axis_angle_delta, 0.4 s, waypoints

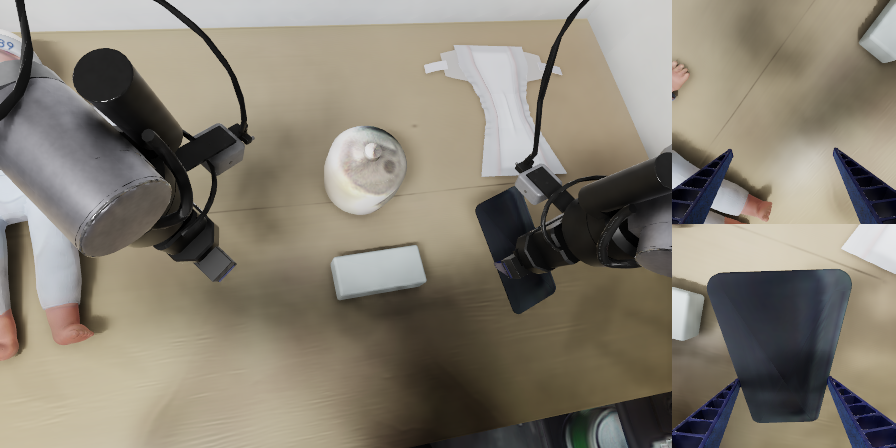R 321 -204 114, 19 2 -98, 42 -91 7, 88. L 339 281 168, 18 -18 -97, -72 -70 0, 102. Camera 152 199 709, 34 -18 -93, -7 -98 16

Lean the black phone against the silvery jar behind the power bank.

right position: 6.0 14.3 2.6; rotation: 0.36 -0.84 -0.41 24.4; gripper: 4.7
left position: 0.0 0.0 0.0; gripper: 10.3
